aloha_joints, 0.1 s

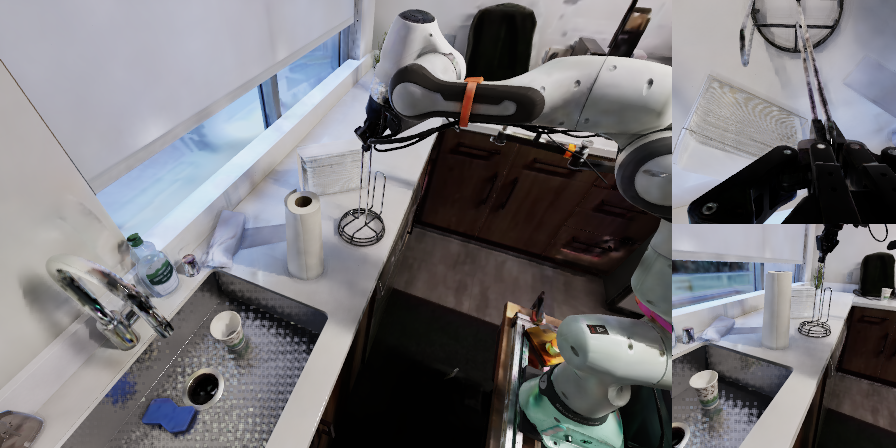R joints 106 -21 -120 -86 -21 114 10, 644 -284 330, 28 -11 -96, 36 93 0, 5. Camera 375 446 805, 31 -63 -71, -89 -45 0
[1.856, -0.363, -2.086, -1.504, -0.367, 1.986, 0.180, 0.06]

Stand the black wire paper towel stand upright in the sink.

[1.872, -0.369, -2.078, -1.422, -0.369, 1.910, 0.173, 0.00]
